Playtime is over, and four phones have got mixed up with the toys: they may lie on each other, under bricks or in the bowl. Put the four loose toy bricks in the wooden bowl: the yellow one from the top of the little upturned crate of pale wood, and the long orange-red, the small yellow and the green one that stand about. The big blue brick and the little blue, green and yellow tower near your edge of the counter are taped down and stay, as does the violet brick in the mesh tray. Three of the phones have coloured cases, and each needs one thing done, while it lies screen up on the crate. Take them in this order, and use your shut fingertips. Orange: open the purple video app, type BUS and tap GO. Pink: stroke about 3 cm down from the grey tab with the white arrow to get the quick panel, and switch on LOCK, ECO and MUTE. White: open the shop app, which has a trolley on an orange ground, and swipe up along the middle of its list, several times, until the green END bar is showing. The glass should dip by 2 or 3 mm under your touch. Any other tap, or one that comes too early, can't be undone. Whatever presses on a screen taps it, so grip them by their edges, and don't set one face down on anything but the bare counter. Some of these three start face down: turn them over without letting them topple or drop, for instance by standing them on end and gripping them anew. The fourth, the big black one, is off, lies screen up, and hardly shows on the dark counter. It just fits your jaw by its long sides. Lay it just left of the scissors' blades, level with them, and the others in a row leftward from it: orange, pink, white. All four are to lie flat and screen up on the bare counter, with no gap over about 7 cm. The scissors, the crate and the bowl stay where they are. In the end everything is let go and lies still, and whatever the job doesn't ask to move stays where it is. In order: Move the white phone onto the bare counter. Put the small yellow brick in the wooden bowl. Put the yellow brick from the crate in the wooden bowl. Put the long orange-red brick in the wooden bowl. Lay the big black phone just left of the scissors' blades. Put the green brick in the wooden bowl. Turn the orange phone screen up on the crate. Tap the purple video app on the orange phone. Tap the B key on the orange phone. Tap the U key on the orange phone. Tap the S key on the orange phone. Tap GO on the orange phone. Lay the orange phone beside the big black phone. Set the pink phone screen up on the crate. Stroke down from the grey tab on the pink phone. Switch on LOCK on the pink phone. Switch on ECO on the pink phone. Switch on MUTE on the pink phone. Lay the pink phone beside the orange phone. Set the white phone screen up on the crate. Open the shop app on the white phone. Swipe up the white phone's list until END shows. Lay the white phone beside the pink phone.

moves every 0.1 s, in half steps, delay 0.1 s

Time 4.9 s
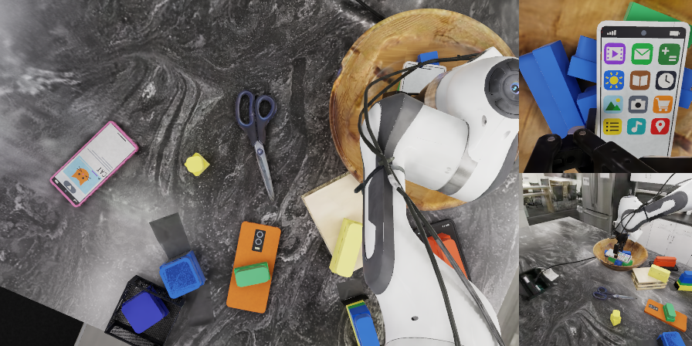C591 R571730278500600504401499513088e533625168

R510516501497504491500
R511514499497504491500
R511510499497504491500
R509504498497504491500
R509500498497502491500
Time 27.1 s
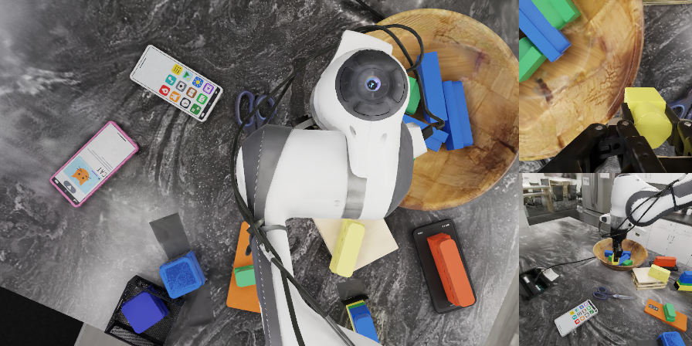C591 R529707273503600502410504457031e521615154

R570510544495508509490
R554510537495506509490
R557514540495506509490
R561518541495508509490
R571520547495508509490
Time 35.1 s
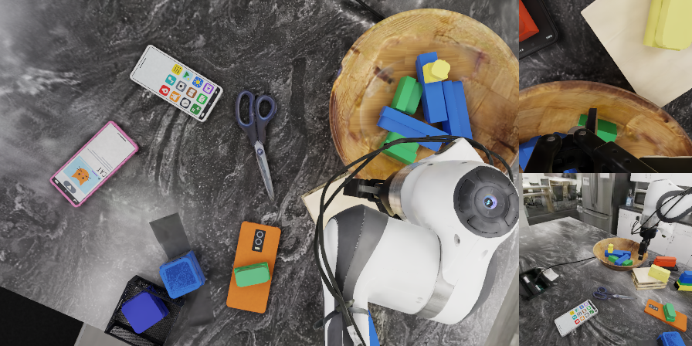C591 R550711240495600497401496515088e523607131

R474500436505510489500
R474498436507510490500
R475498438507512490500
R476500441505512491500
R478500447505510491500
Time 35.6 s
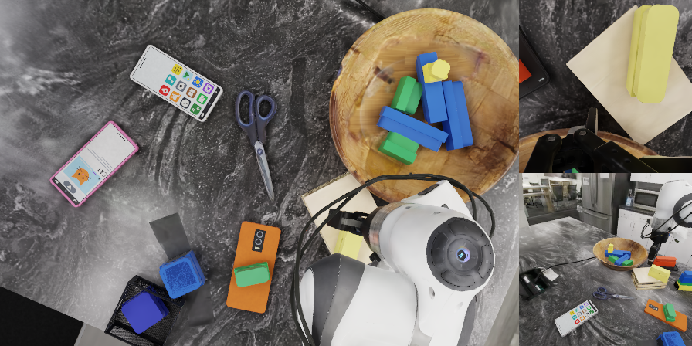C591 R544710227495600497402496522088e520606118

R484500456505508491500
R490502470505506491500
R494506477505504491500
R496510484505504491500
R498514487505504491500
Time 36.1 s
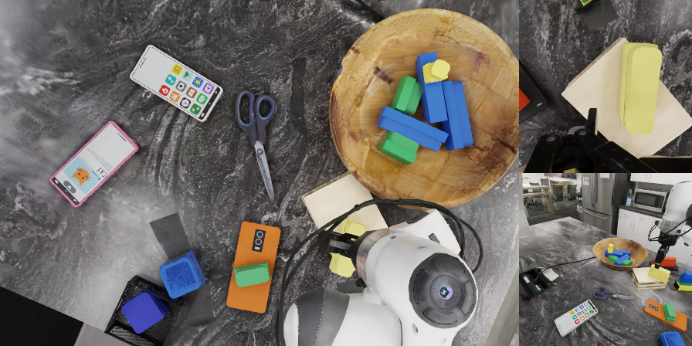C591 R540710219495600497403496525088e518606109

R499514489505504491500
R498514491505504491500
R498512491505504491500
R500510494505504491500
R502508499507502492500
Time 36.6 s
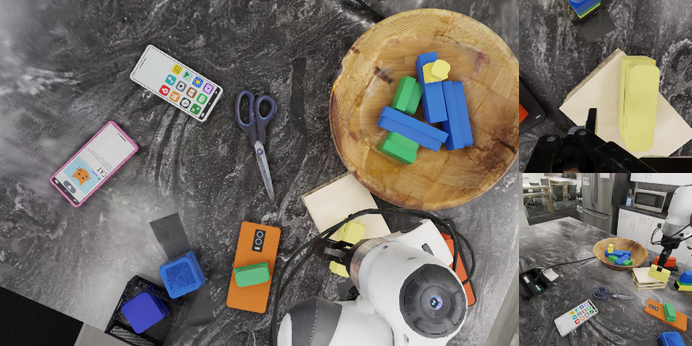C591 R539712216496600497404496527088e517606106

R503504503507502492500
R505504506505502491500
R506502506505502491500
R506502508505500491500
R506502508505500491500
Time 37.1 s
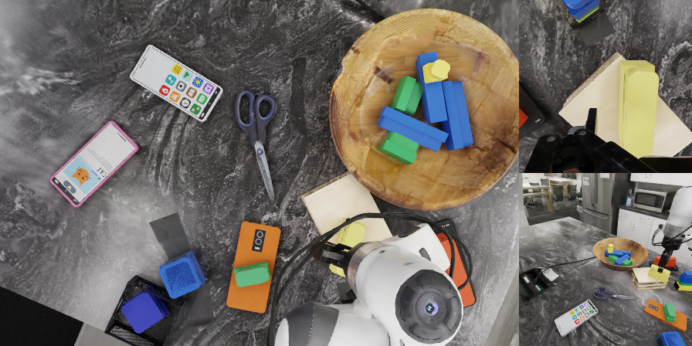C591 R538713215496600498404497528088e517607105

R505502506504500493500
hold
hold
hold
hold
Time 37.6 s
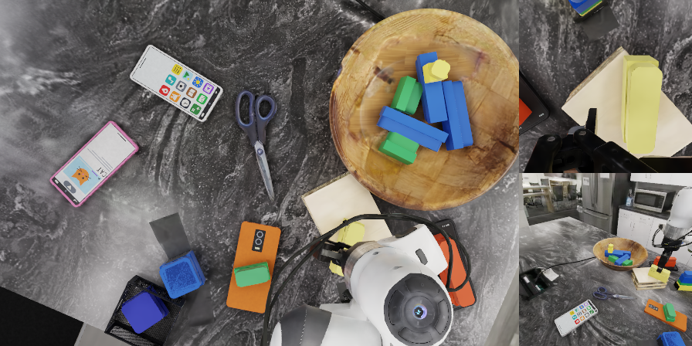C591 R539713216500600500404500528088e517607104

hold
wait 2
R499514502499500502482
R499526504499500502482
R498534506499500502484
R500534508498500501495
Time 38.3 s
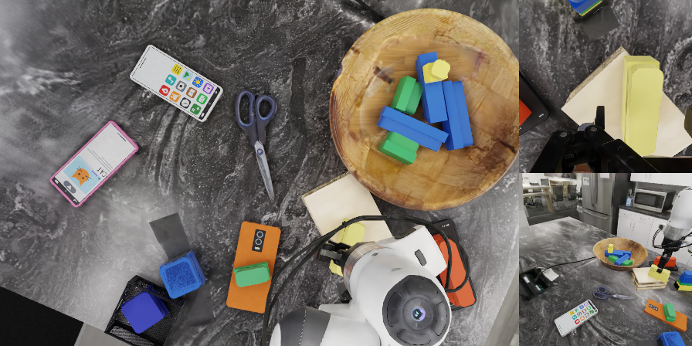C591 R539714216500600500404500528073e517607104

R499532510
R499528510
R499528510
R500528508
R500528508
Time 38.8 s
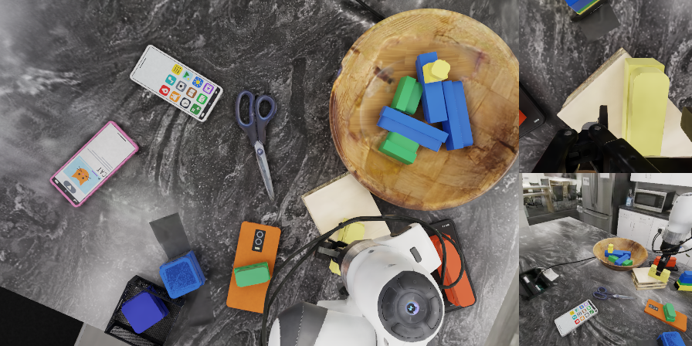C591 R539719216500600500404500528070e517606107

R500522508
R500516508
R500512508
R500510506
R500508506
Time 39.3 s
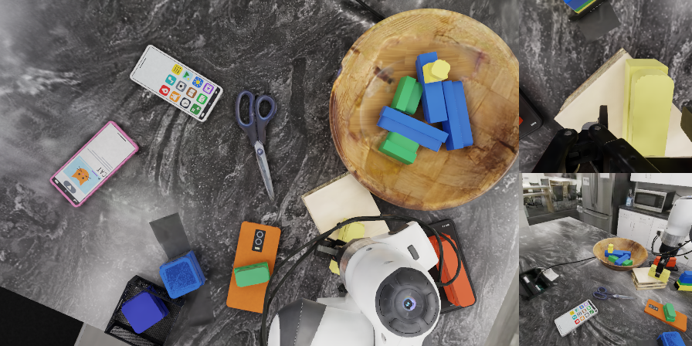C591 R539721216500600500404500528070e517606108

R500504506
R500500506
R500498506
R499496504
hold
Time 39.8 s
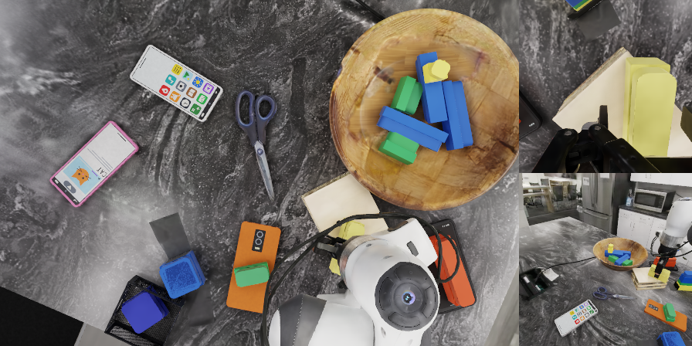C591 R539722217500600499404500528070e518606110

hold
hold
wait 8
R499500498500500500460
R499500498500500500460
R501498498500500500460
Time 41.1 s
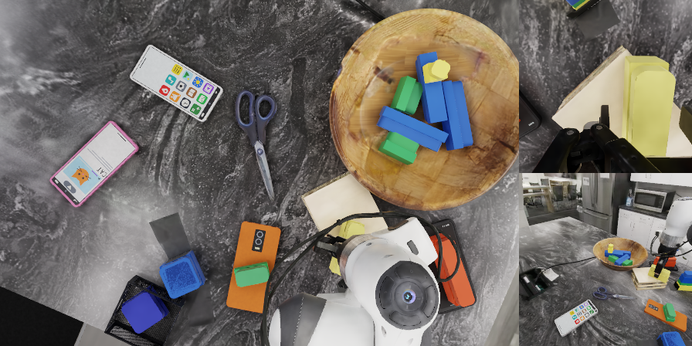C591 R539722217499600499404500528063e518606110

R501498498500500500460
R500498500502500501460
R500498500502500501463
R500498500502500501468
R500498500502500501468
